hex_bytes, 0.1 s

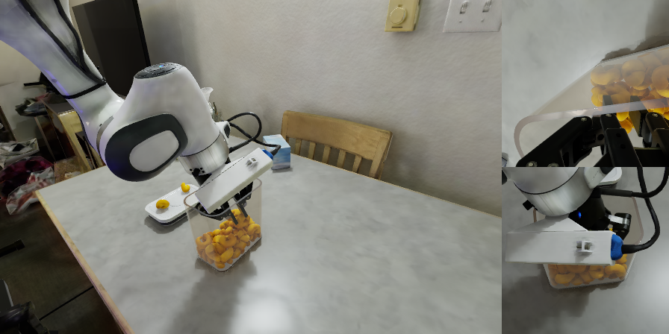R -50 372 482, 25 94 22, -80 33 -50, 22. Camera 451, -3 46 89, 100 6 0

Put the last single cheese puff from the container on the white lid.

800800800800800800C19
